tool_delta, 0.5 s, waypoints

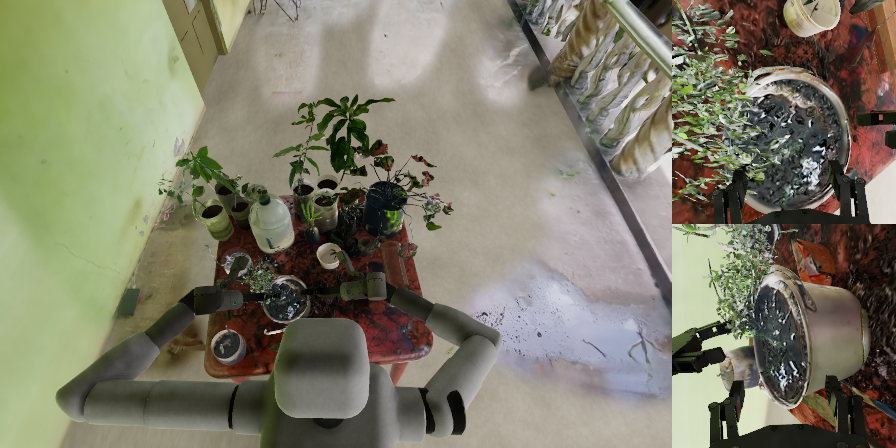R -86 1099 459, -83 54 12, 55 82 17, 72. L -230 1097 452, 55 75 37, 83 -54 -14, 72. Camera 1263, 0 82 57, 100 0 0

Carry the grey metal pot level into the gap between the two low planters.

R500506516500491491500 L481467515497508490500
